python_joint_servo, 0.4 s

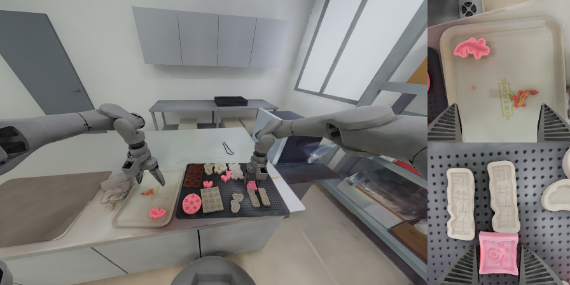R joints 45 -31 -126 -62 -24 54 39, 549 -222 26, 0 0 -100, 0 100 0, 63. L joints -34 67 91 -87 25 -73 -67, 469 346 116, 0 0 -100, 9 100 0, 119. Base. Camera 53 27 644, 84 -1 -54, 1 -100 3
right.servo_j([0.780, -0.543, -2.200, -1.086, -0.416, 0.943, 0.687])
right.gripper.move(0.063)
left.servo_j([-0.588, 1.167, 1.581, -1.527, 0.430, -1.274, -1.168])
left.gripper.move(0.119)
base.move(0.000, 0.000, 0.000)

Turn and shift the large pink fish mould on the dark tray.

right.servo_j([0.812, -0.558, -2.200, -1.124, -0.368, 0.941, 0.735])
right.gripper.move(0.064)
